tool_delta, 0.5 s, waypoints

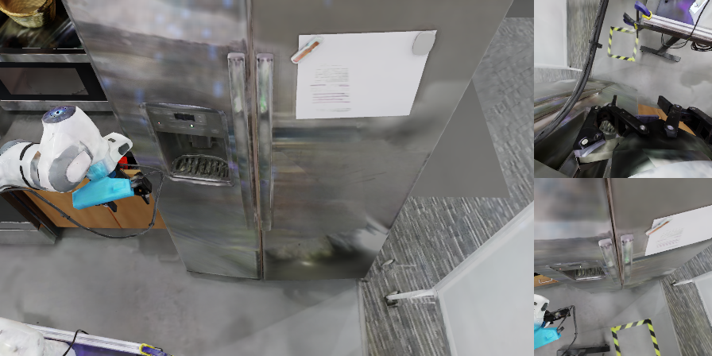R -359 1016 545, 20 97 -11, -97 18 -16, 89. Camera 1327, 0 85 53, 100 0 0

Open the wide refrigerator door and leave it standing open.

R519431520498461508494
